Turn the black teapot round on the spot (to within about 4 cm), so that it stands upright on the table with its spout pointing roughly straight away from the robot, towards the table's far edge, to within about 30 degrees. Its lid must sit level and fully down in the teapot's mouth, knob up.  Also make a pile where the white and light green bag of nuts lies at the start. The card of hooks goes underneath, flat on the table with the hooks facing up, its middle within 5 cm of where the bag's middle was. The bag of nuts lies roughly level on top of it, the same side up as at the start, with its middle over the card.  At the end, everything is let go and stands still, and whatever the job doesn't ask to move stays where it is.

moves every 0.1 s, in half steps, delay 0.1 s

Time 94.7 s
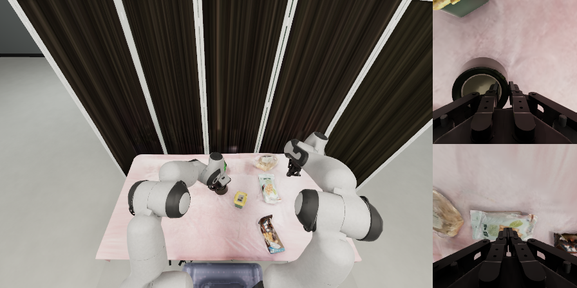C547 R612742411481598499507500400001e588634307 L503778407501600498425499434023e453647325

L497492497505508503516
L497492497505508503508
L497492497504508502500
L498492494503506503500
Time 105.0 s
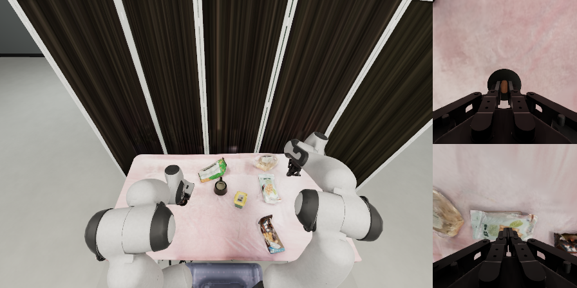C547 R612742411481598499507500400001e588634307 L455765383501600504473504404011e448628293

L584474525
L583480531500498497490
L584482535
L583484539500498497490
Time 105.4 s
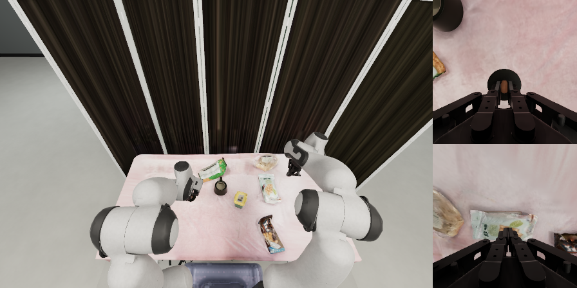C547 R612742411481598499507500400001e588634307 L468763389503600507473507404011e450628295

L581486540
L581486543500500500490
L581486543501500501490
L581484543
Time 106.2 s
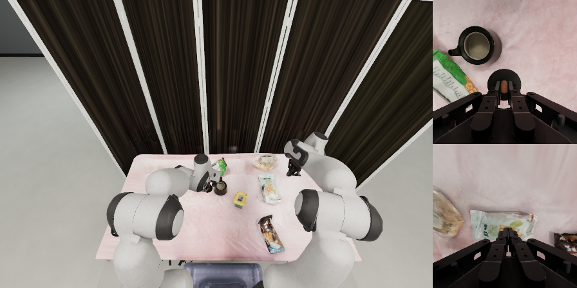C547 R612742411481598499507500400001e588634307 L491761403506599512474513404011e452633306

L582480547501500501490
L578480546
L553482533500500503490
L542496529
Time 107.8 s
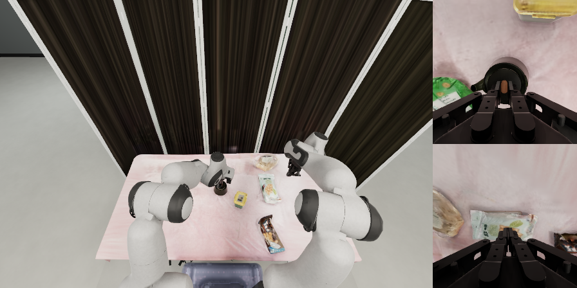C547 R612742411481598499507500400001e588634307 L509771412507599512474513404011e456644321

L504480507
L502476506
L502476506
L501478504
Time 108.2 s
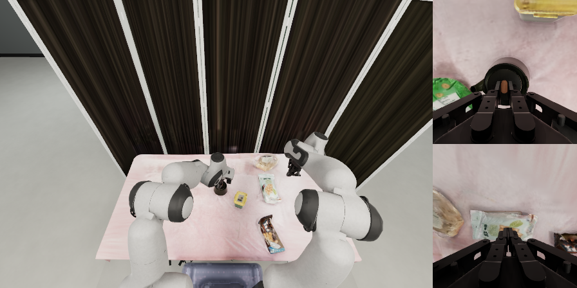C547 R612742411481598499507500400001e588634307 L510771413507599513474514405011e457644321

L500480500
L497486497
L495490494
L493496493
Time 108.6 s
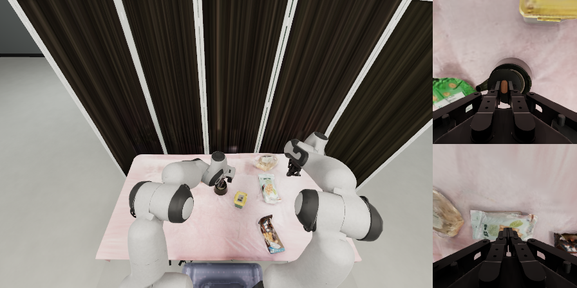C547 R612742411481598499507500400001e588634307 L510768414507599515474516405011e457644321

L492502491
L494504490
L494504490
L496502493
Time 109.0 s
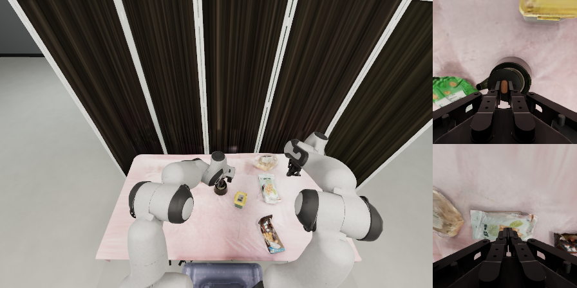C547 R612742411481598499507500400001e588634307 L510769413506599514474515405011e457643320

L499498496
hold
hold
hold
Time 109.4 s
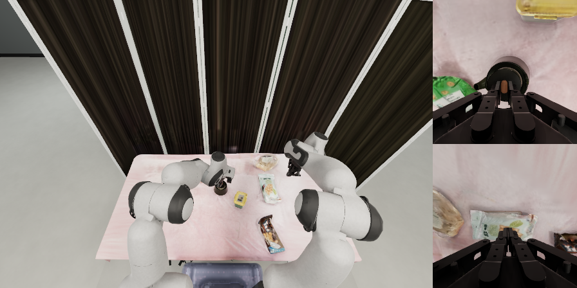C547 R612742411481598499507500400001e588634307 L509769413506599514473515405011e457643320

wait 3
L503506500
L504512502
L504516502
L503518500
L501522499
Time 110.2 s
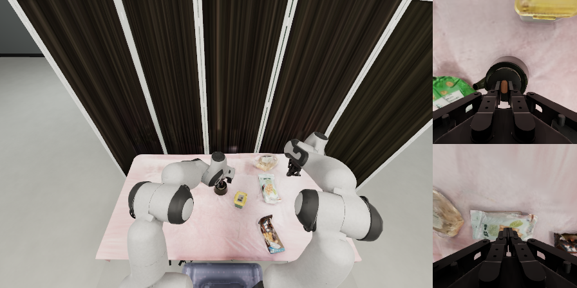C547 R612742411481598499507500400001e588634307 L509769412505599513473514405011e457643320

L500522497
L503524503494500502490
L505526509486500505490
L506524510486500505521
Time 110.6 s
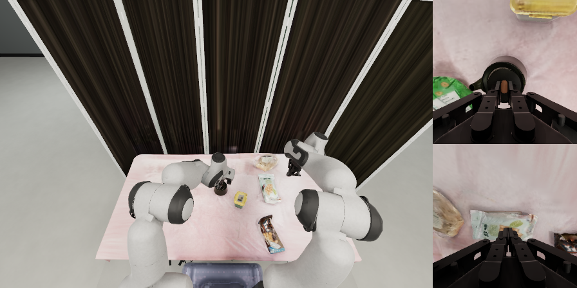C547 R612742411481598499507500400001e588634307 L508771410503599511473511404011e457643320

L509520516489500502521
L512516519494500500521
L513516518497500497512
L512514516
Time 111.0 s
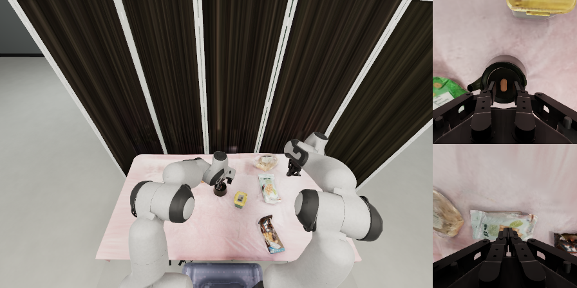C547 R612742411481598499507500400001e588634307 L508771410501600507473507404032e458645322

L512514516
L510512515
L508510512
L505506506
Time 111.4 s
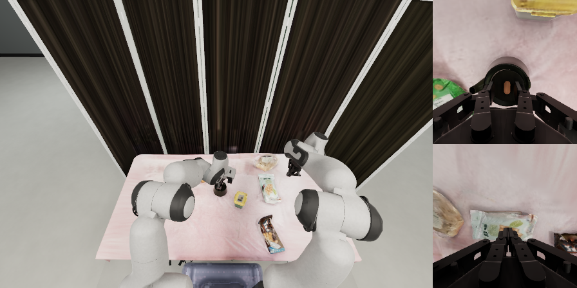C547 R612742411481598499507500400001e588634307 L509773412502600507474507404031e458646323

hold
hold
hold
L500464497
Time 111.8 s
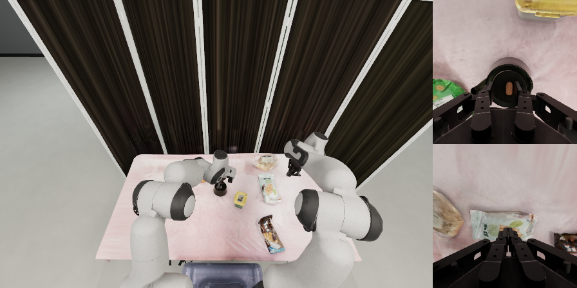C547 R612742411481598499507500400001e588634307 L510773412502600507474507404031e458646323

L500428497
L497392497
L495364494
L492386491
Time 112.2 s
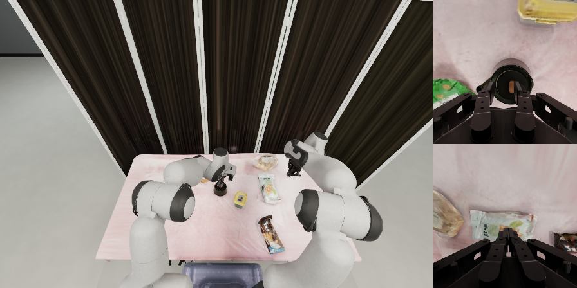C547 R612742411481598499507500400001e588634307 L511765414504600506474506404031e458644321

L487422488
L485462484
L485488484
L487496482
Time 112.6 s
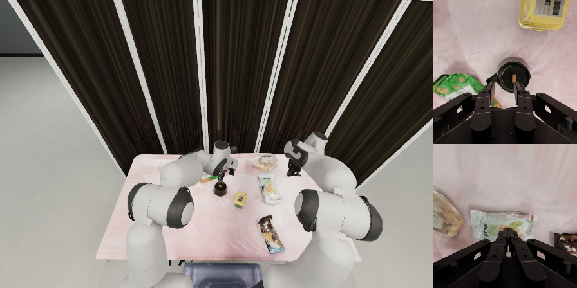C547 R612742411481598499507500400001e588634307 L511755414503600507473507404031e458640316

L487496485
L491492490
L495490491
L498488494
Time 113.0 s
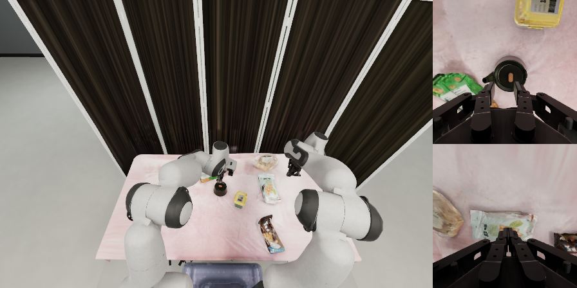C547 R612742411481598499507500400001e588634307 L510756413503600506473506404031e457640316

L500492497
L501496499
hold
hold
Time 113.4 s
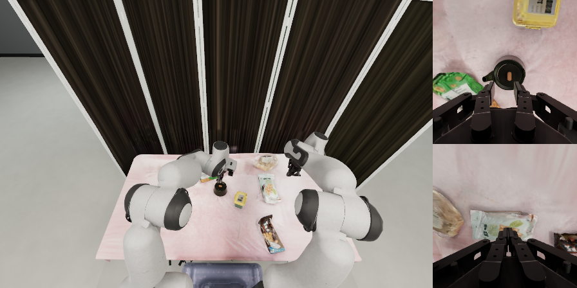C547 R612742411481598499507500400001e588634307 L510754412503600507473507404031e457639315

L500504503
L500504503
L501502504
L501502504
L501502504
L501502504
L501502504
R500500500500500500540 L501502504500500500540
R500500500500500500540 L501502504500500500540
R500500500500500500540 L501502504500500500540
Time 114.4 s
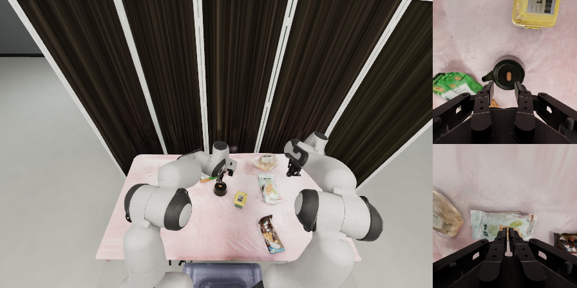C547 R612742411481598499507500400013e588634307 L509754412503600506473507404043e457639315

R500500500500500500540 L501502504500500500540
R500500500500500500540 L503502503500500500534
R500500500500500500540 L503502503500500500525
R500500500500500500540 L503502503500500500517
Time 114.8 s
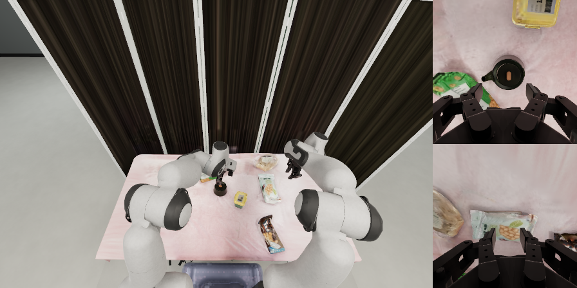C547 R612742411481598499507500400050e588634307 L509755412502600506473507404081e457639315

R500500500500500500539 L503500503500500500508
R500500500500500500530 L503500503
R500500500500500500522
R500500500500500500514
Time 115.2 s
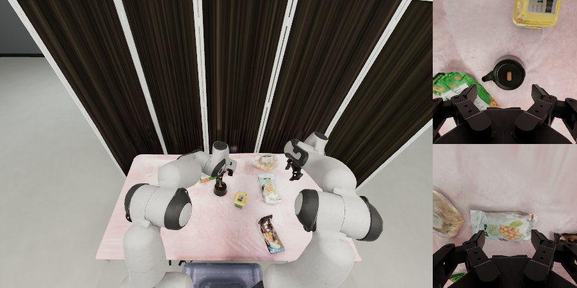C547 R612742411481598499507500400079e588634307 L509755412503600506473507404085e457639315

R500500500500500500506
hold
hold
hold
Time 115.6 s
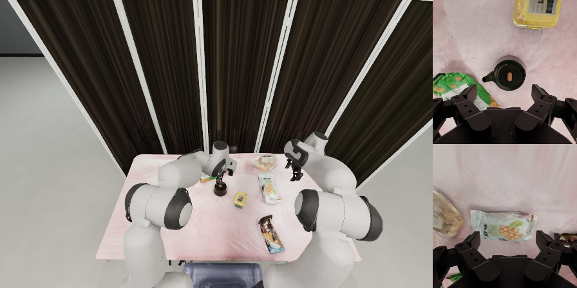C547 R612742411481598499507500400085e588634307 L510755412503600506473507404085e457639315

hold
hold
hold
hold
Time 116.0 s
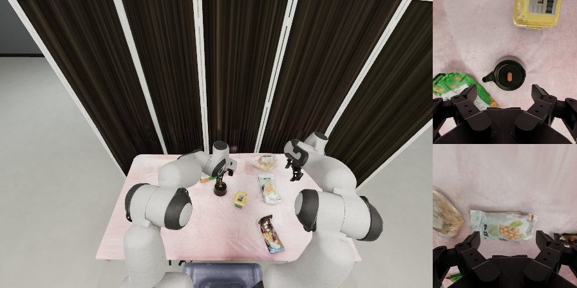C547 R612742411481598499507500400085e588634307 L510755412503600506473507404085e457639315

hold
hold
hold
hold
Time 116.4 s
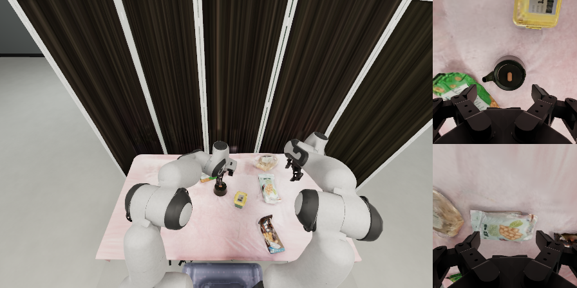C547 R612742411481598499507500400085e588634307 L510755412503600506473507404085e457639315

hold
hold
hold
hold
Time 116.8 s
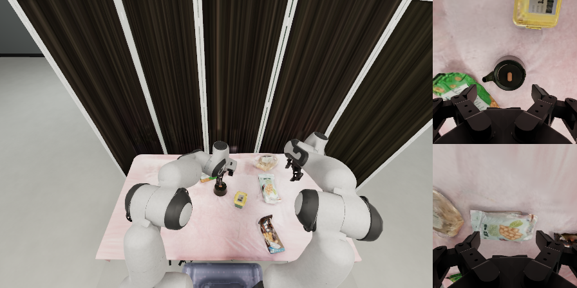C547 R612742411481598499507500400085e588634307 L510755412503600506473507404085e457639315

done
